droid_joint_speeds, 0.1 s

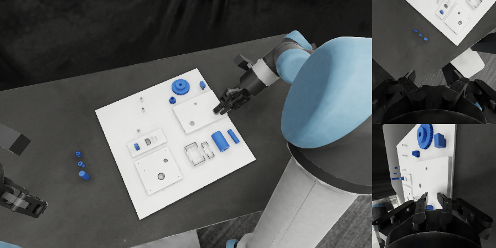R joints -210 -63 108 -99 -56 -53, 509 -231 45, -14 73 -67, 13 -66 -74, 26. L joints -205 -117 117 -88 -90 17, 323 247 299, -2 0 -100, -66 -75 1, 85. Camera 161 -8 774, 41 -13 -90, -28 -96 0

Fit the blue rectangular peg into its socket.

[0.00, -0.09, -0.03, 0.12, 0.00, 0.00, 0.69, 0.00, 0.00, 0.00, 0.00, 0.00, 0.00, 0.00]
